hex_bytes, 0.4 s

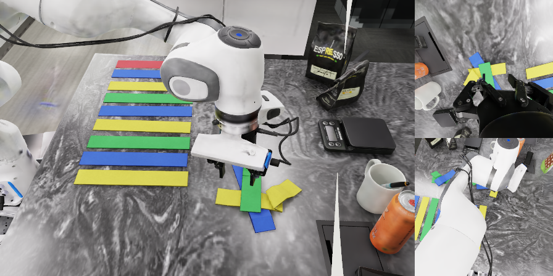R 75 613 501, 6 100 -2, -93 6 36, 67. Camera 711, 1 70 72, 100 -1 0

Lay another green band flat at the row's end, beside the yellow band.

84E7328317FD8065FA3F4
